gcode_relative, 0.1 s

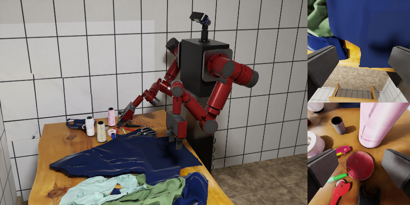R 517 -192 36, 61 -22 -76, -34 -94 0, 72. L 379 438 162, 1 0 -100, 1 -100 0, 78. Camera 945 1678 875, -32 -88 -34, -94 34 0

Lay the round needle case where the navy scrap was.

T1 G91 G1 X-0.3 Y-0.2 Z-2.9 A0.0 B0.0 C0.0 S70.9
